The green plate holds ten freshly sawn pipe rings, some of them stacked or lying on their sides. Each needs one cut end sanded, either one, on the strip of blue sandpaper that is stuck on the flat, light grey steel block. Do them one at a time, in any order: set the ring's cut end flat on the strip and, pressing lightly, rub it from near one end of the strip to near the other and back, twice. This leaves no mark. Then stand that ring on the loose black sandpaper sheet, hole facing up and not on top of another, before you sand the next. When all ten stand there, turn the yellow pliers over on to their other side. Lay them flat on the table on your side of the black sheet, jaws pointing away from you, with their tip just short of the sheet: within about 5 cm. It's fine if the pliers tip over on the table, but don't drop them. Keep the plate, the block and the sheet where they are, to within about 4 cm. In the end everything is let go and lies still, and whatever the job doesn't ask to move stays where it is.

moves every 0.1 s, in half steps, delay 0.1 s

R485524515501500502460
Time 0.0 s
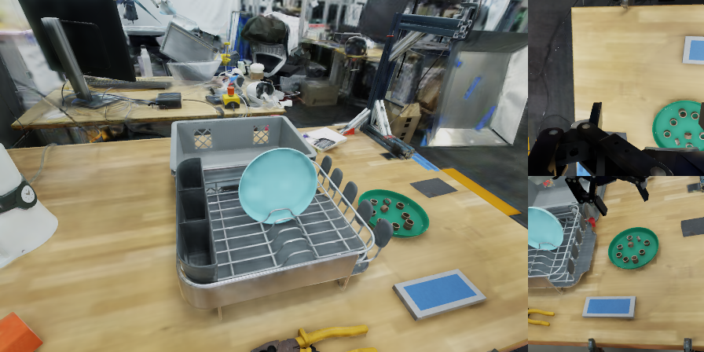C535 R630534343524597497407522471088e643440233

R472546527502500506460
R459568540500500508461
R462560534500502506471
R455560540500502506481
R447560546500502508492
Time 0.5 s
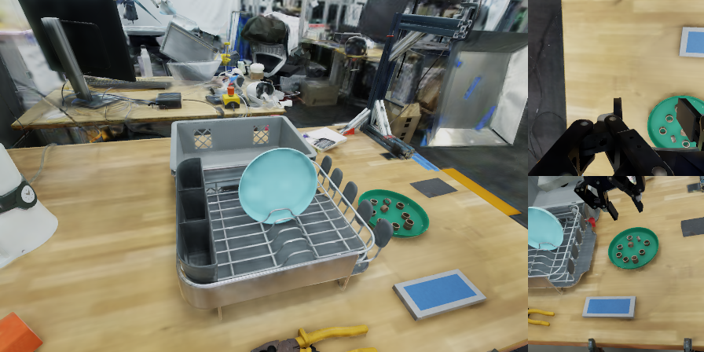C535 R626543348521598498407520470045e642439240

R439562555501502510500
R450546545500502508500
R446544551500502508500
R442544558500502508500
R433548565501502510500
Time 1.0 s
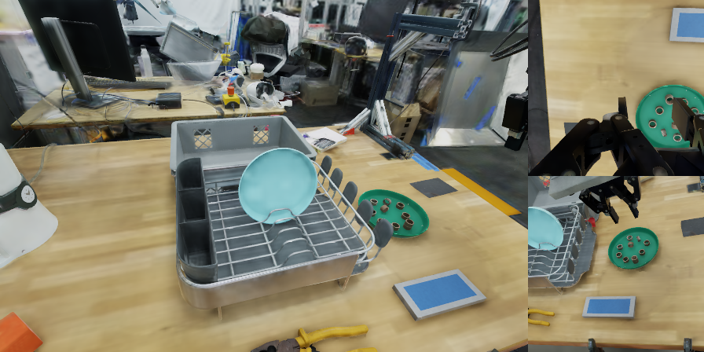C535 R619552354517598498406516470046e639438250

R444540553500502506500
R443542556500504506500
R438544561500504508500
R432548569501504510500
R443538556500502508500
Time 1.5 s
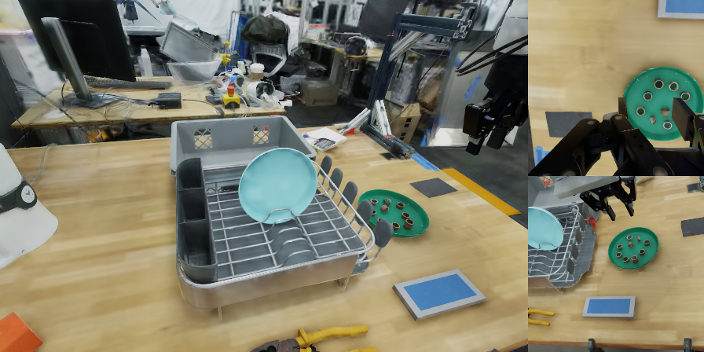C535 R610560362513599499405512470046e636439262

R443544557500502508500
R440548560500502508500
R434554566501502510500
R444542553500502508500
R446550553500504508500
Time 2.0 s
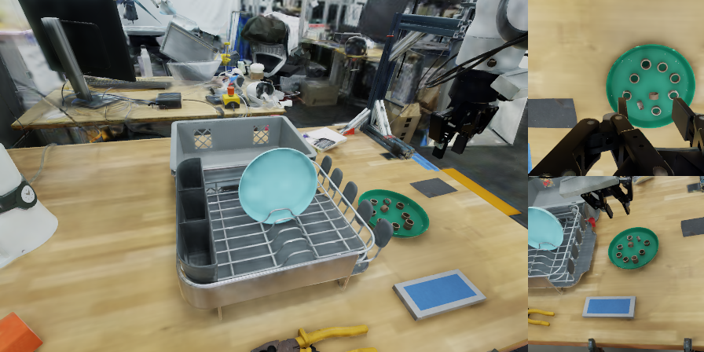C535 R601568371509600500405508470046e633442275

R445556555500504508500
R443560556501504510500
R451552549500502508500
R458552543500502508500
R463546537500502506500
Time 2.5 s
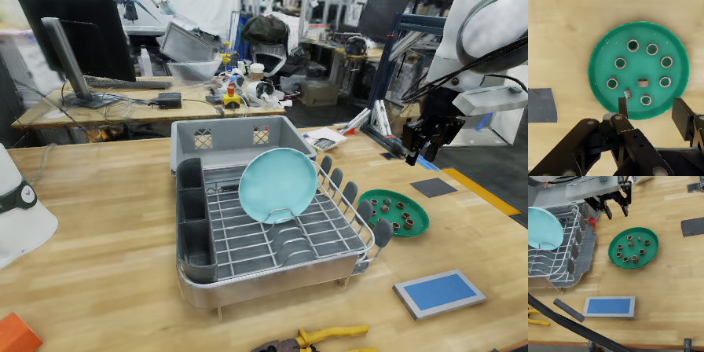C535 R594578378505600499405505470046e629447286

R467540532500502506500
R469534530502502506500
R472528527502502506500
R475524524502502506500
R477520521
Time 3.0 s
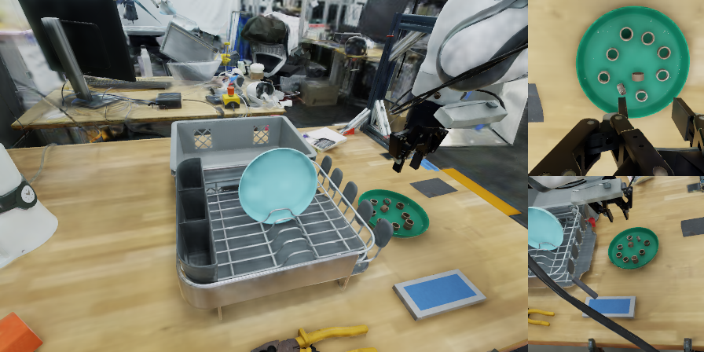C535 R591586381503600499404502470046e627451293

R478518519
R478516519
R478516519
R482512516
R483508515
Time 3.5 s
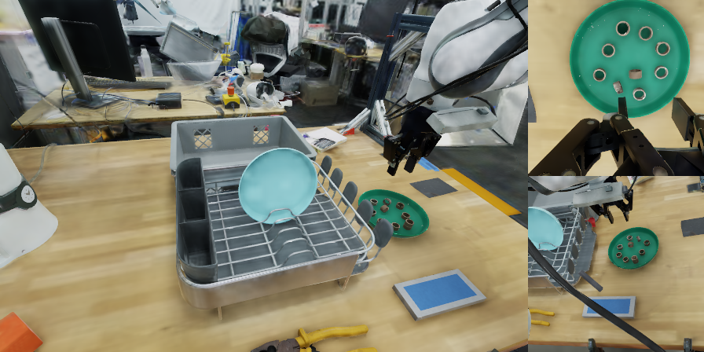C535 R589589383502600499405502470046e627453296

R487504512
R487500512
R487498512
R489498511
R490500509
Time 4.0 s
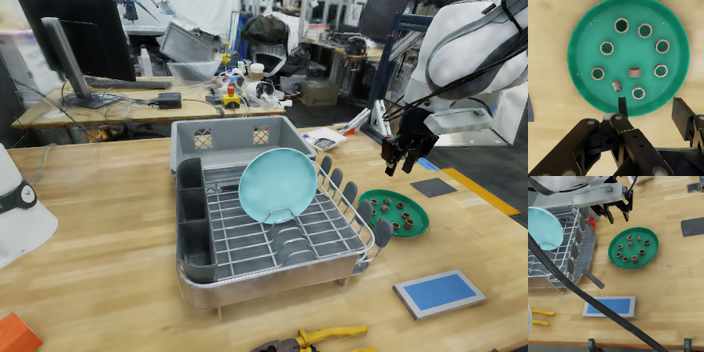C535 R589589383502600499404501470046e626454296

R493502506
R497502503
hold
hold
hold
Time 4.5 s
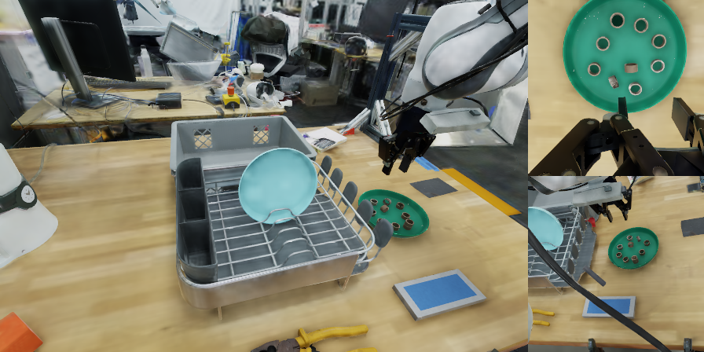C535 R587589384501600500404501471046e626455297

hold
R522520504501510502482
R540542510501520502482
R551554511501522502485
R563560511500524500495
R565556509500524500500
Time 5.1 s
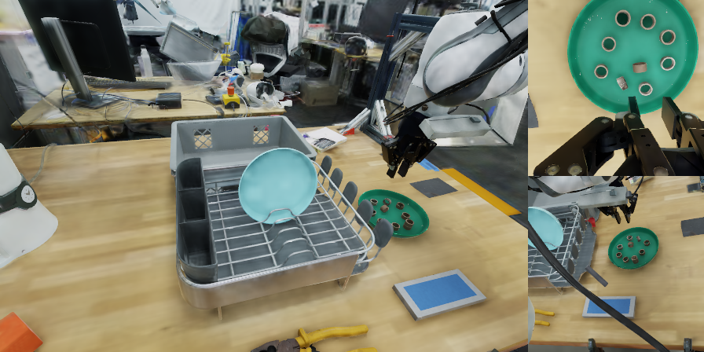C535 R591594386500600500402500479028e626456299

R560546508500522500500
R552534506500520500500
R538530502500514500500
R525528499500512500500
R516526498501508502500
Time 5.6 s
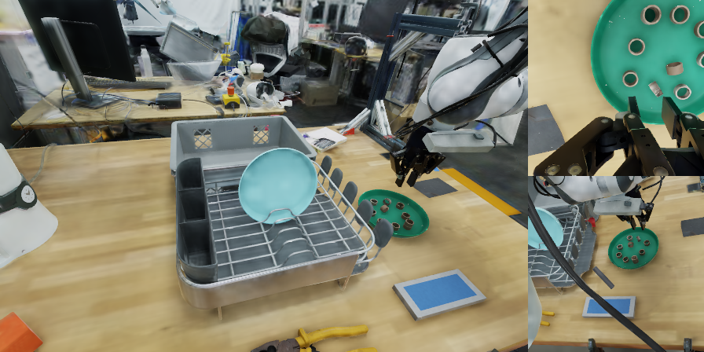C535 R601603389500600500400500492028e627460304

R512526497501508502500
R513522496500506500500
R513522496
R514520498500506500500
R512518499
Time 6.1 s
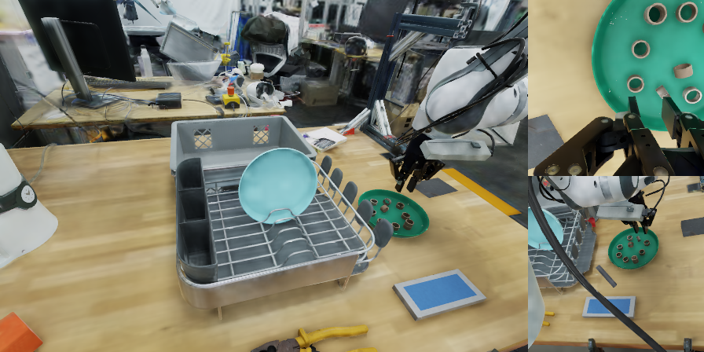C535 R602607389500600500400500496028e627462306

R512512499
R510506499
R508502500
R506500500
R506500500
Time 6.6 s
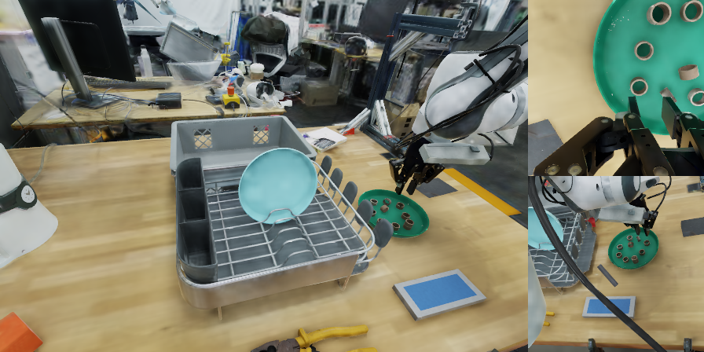C535 R602609389500600500400500498028e627463307

R506500500
R506500498
R504500499
hold
hold
hold
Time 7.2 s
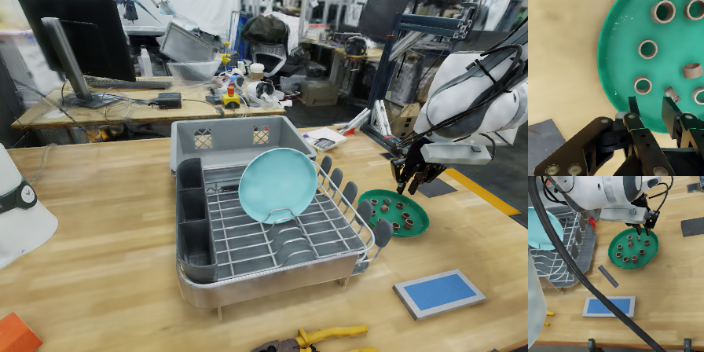C535 R603609389500600500400500498028e627463307

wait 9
R502520499
R500538500
R500550500
R501542502
R501538502
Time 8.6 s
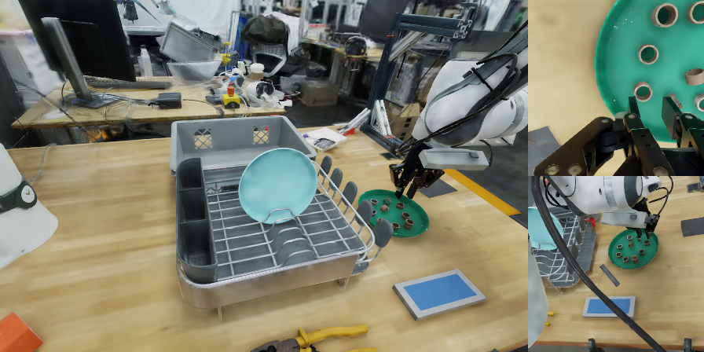C535 R603613388500600500400500498028e627465309

R500532506
R500528508
R500526508
R500524508
R501524510
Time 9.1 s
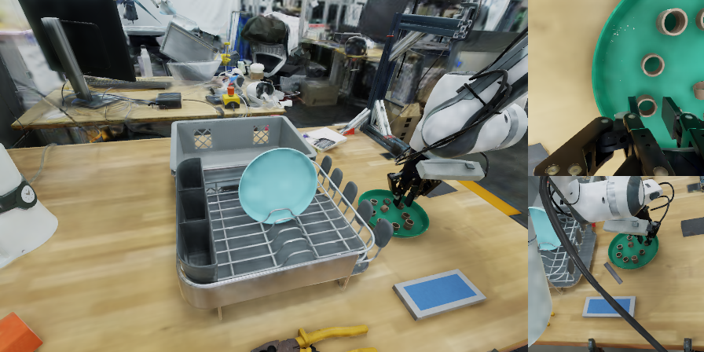C535 R603618386499600500400499498028e626467311

R500522508
R502520508
R502514508
R503510510
R501506510
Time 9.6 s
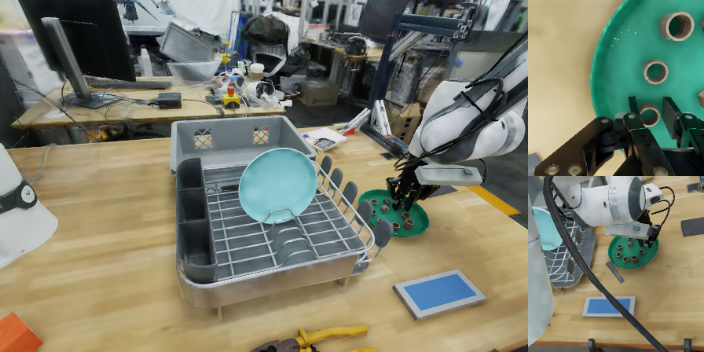C535 R603621386499600500400499498028e626469313

R501506510
R501506510
R501506510
R501506510
R503506510
R502506508
R504506505
R503506503
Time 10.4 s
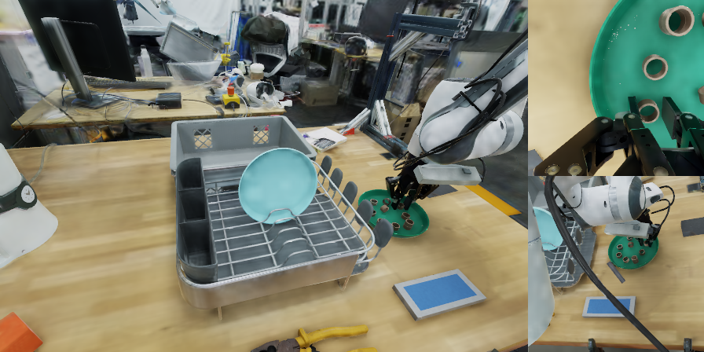C535 R603621387499600501400499498028e626469313

R503506503
R502506501
R502506501
R504506501
R504506501
R504488501
R504470501
R504474501
R503478497
R506488492
R506494490
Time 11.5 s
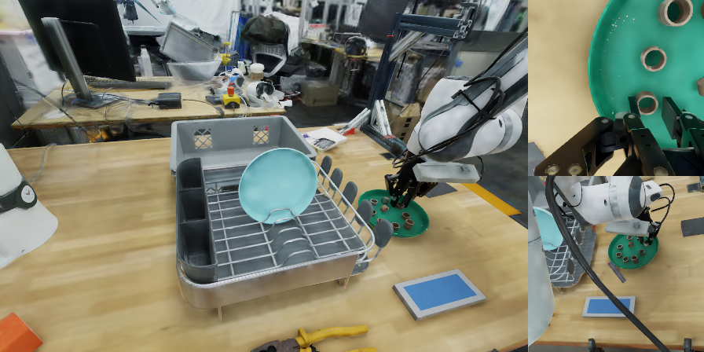C535 R603620388499600502400499498028e626469313

R506494490
R506494490
R506494490
R506492490
R506492490
R504492491
R502492491
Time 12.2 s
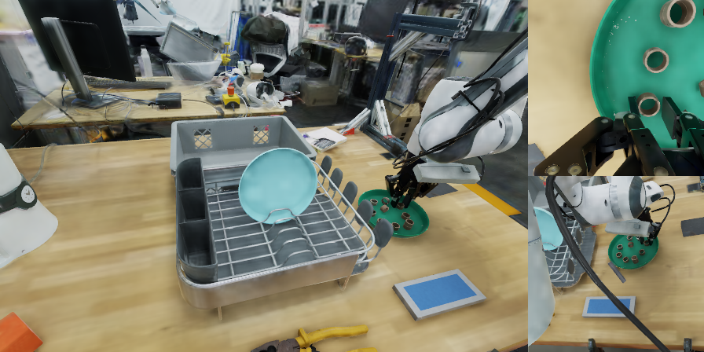C535 R603620388499600501400499498028e626470313

R502490493
R500490494
R501490496
R501492496
R501496496
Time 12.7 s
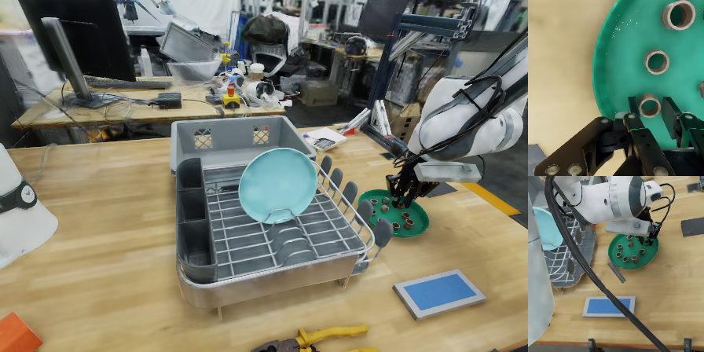C535 R603619388500600500400500498028e626469313

R501498496
hold
hold
hold
hold
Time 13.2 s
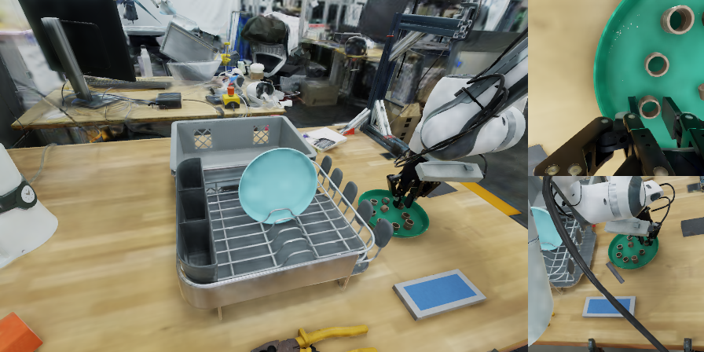C535 R604619387500600500400500498028e626468312

R498502501500500500472
R498502501500500500472
R499502502500500500475
R499502502500500500481
R499502502500500500481
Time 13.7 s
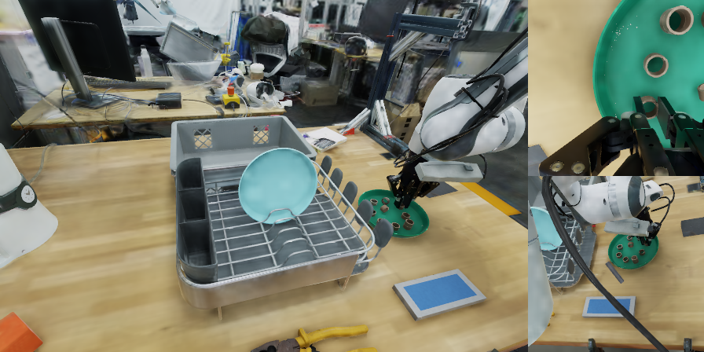C535 R603619387500600500400500497019e626467311

R499502502500500500481
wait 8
R501476502
R501452502
R502432470500498500490
R505418436498496501490
R508428404498494501490
R510444381498492501490
R509460377498490501490
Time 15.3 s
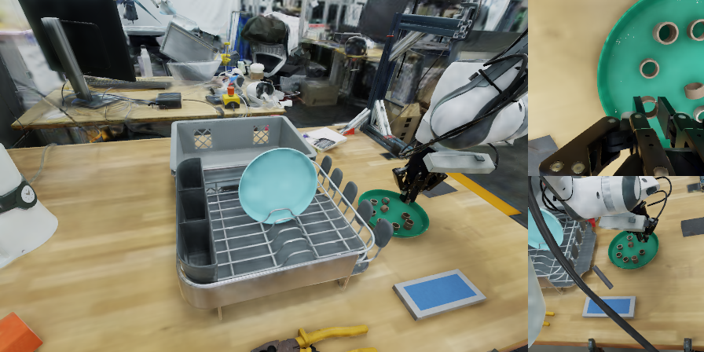C535 R604610380501600499400501496019e627461305

R510472379501490502490
R509478383503490503490
R508482390505490503490
R508486390505488503490
R506486390505488503490
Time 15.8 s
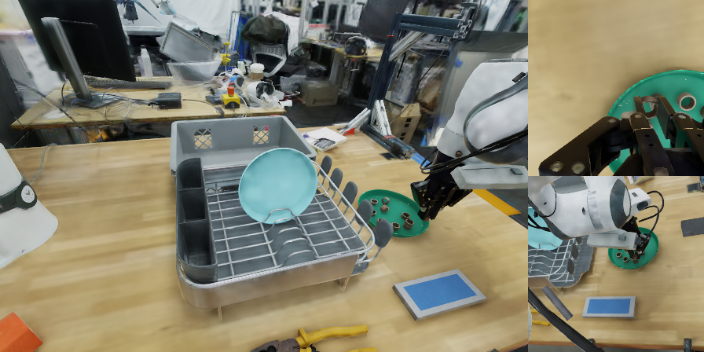C535 R605608363501600497400501492019e628453296

R506486395505488505490
R508490394505490505490
R508492394507488504490
R509494398507488502490
R507500400505488503490
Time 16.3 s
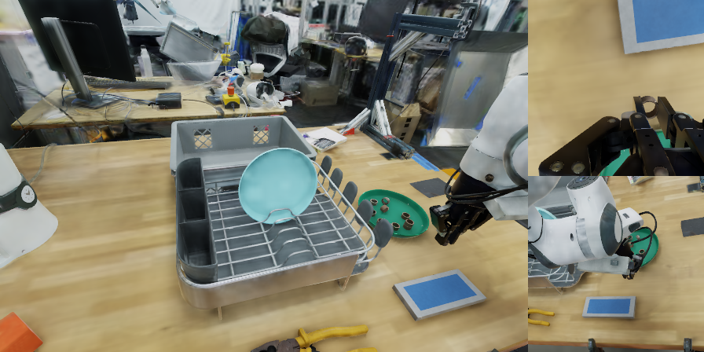C535 R607608344501600497401501487019e629448289

R506504411505492503490
R506506424505494503490
R505506436507494502490
R505502453507496502490
R504506470507498502490
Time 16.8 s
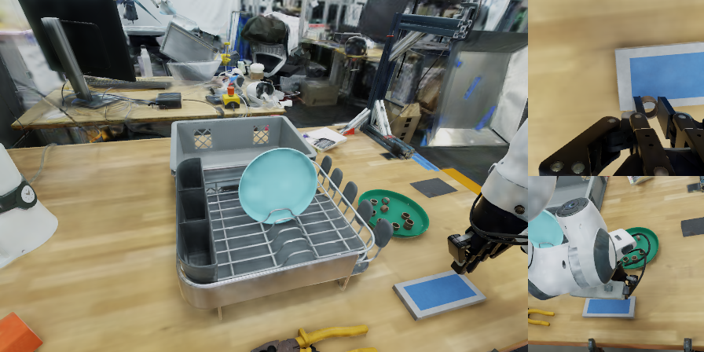C535 R608611329501600497402501482019e629447285

R501510483505498503490
R501512489505498505490
R500518494505498503490
R500522494
R500526494
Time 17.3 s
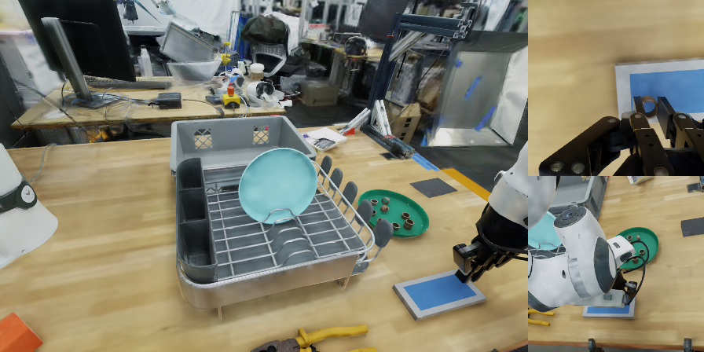C535 R608613326501600499402501481019e627447286

R498526492
R496522495
R497516497
R498510501
R497508503
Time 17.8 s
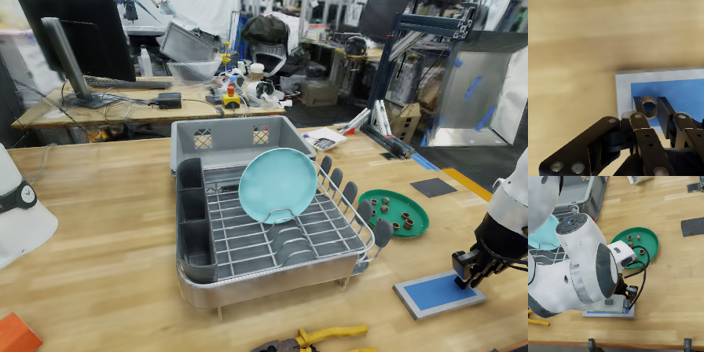C535 R608616325502600498402501481019e625449288

R497506503
R497506503
R498506501
R499504498
hold
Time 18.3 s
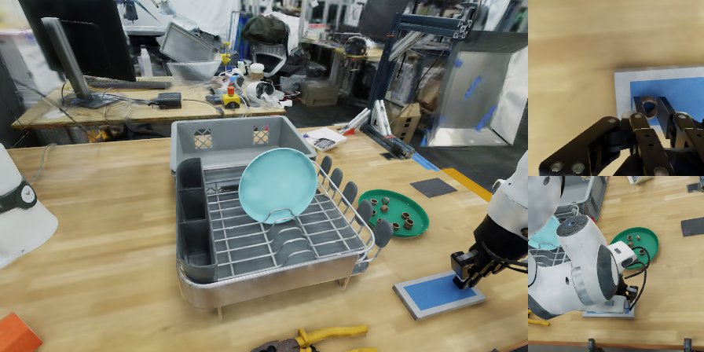C535 R608616326501600500402501481019e625450289

hold
hold
hold
hold
R480506489
R462514477
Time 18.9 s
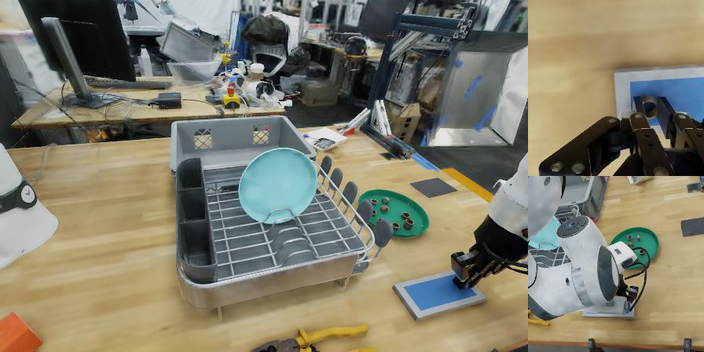C535 R608617326500600500402500481019e624450289

R445514474
R431514470
R429512470
R430510472
R433508475
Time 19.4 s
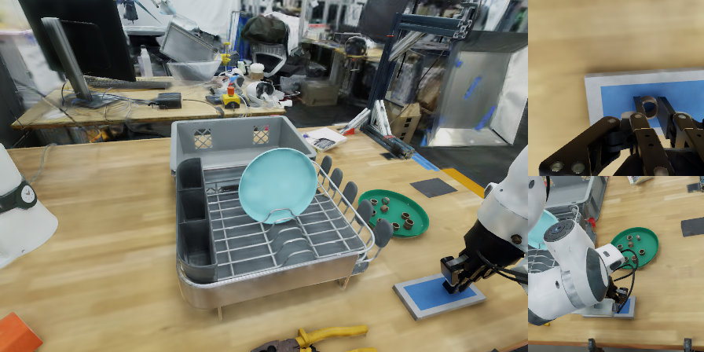C535 R600616323500600501402500480019e620450288

R433508477
R432510480
R432512482
R432512482
R430512480
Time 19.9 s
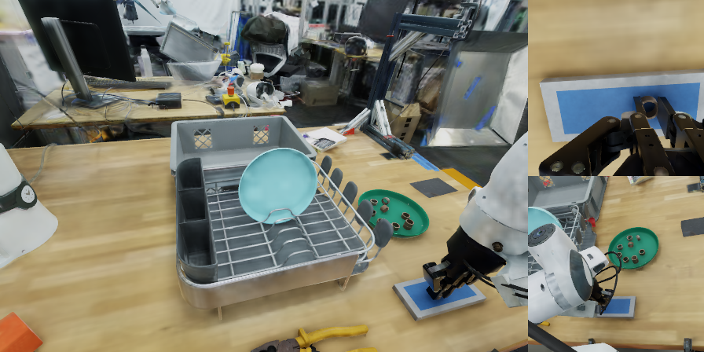C535 R590616319499600502402500480019e615450285

R436512481493500498490
R445510482493500498490
R488504493493502498490
R528498505495502497490
R535498505495502497490
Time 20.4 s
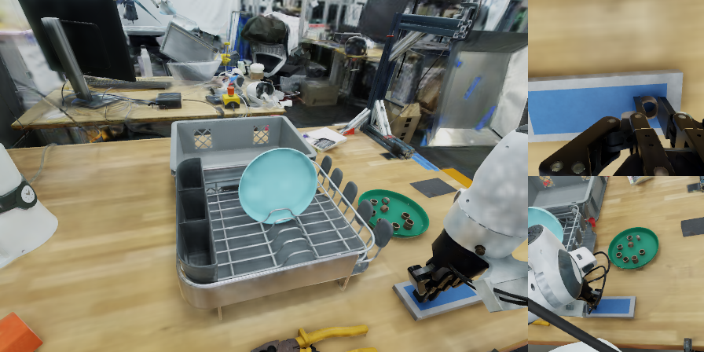C535 R584616318499600502402499480019e613451284

R553498510495502497490
R568498514
R581496515
R587496515
R587494513
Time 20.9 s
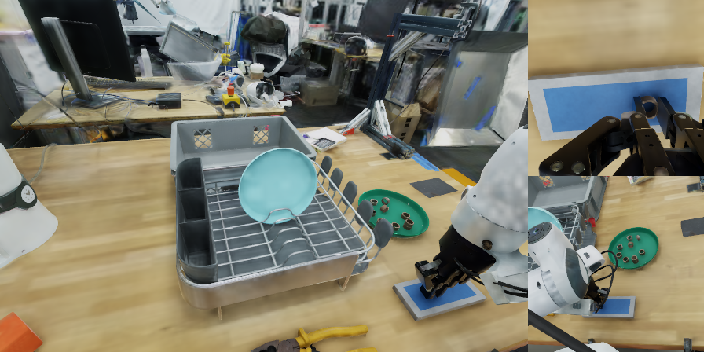C535 R589616320499600502402499482019e615451286

R584496512
R582496510
R582496510
R582496510
R584498512
